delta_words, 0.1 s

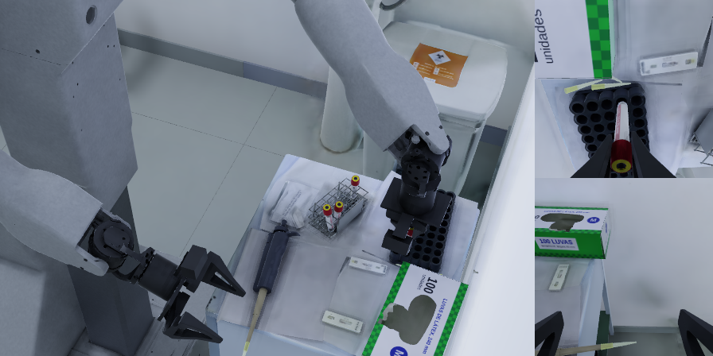R -63 1111 691, 86 38 -33, -36 1 -93, 89. L 248 1145 879, 2 100 6, -90 -1 43, 15. Base. Camera 1248, 0 75 66, 100 0 0

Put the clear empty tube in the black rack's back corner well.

R right 0 open 1 L down 1 tipaway 0 close 6 B500500500
